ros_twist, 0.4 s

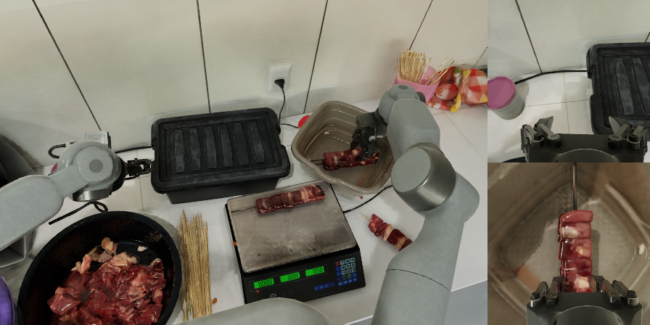R 627 -592 65, 20 2 -98, 98 -6 20, 43. L 624 101 254, 59 -7 -81, -12 -99 0, 88. Camera 72 -49 972, 56 -16 -81, -26 -96 0

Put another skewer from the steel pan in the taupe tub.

right_twist: {linear: {x: 0.000, y: -0.001, z: 0.000}, angular: {x: 0.00, y: 0.00, z: 0.00}}
right_gripper: {position: 0.031}
left_twist: {linear: {x: 0.000, y: 0.000, z: 0.000}, angular: {x: 0.00, y: 0.00, z: 0.00}}
left_gripper: {position: 0.089}
